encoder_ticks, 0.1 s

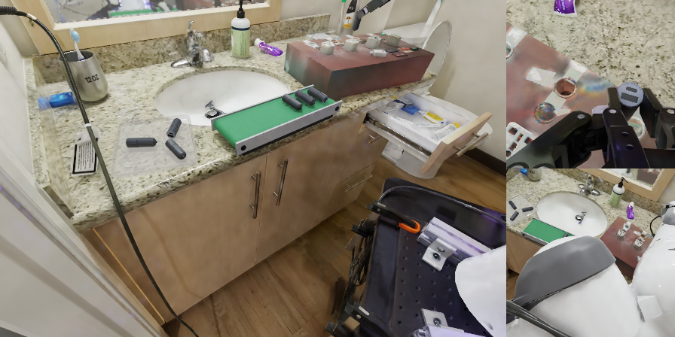R joints -101 36 43 -99 28 151 94, 660 410 176, 15 70 -70, 99 -14 7, 21. Camera -309 314 354, 65 30 -70, 45 -89 4
904,2453,2535,925,2365,3766,3114,21

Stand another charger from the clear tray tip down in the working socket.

927,2495,2502,980,2350,3741,3149,0
